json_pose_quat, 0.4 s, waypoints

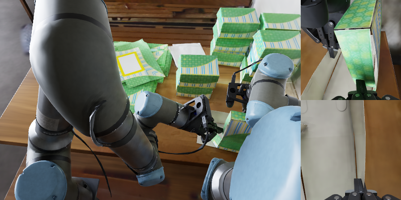R 322 -283 67, 9 -4 -100, 97 -22 9, 2. L 255 -183 96, 7 -81 -58, -100 -9 0, 0. Camera -104 4 768, 58 8 -81, 9 -100 -3
{"right": {"position": [0.322, -0.283, 0.067], "rotation": [0.042, 0.781, 0.623, 0.023], "gripper": 0.002}, "left": {"position": [0.255, -0.183, 0.096], "rotation": [0.310, 0.654, -0.600, 0.340], "gripper": 0.000}}

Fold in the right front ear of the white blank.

{"right": {"rotation": [0.042, 0.781, 0.622, 0.023], "gripper": 0.000}, "left": {"position": [0.234, -0.134, 0.064]}}
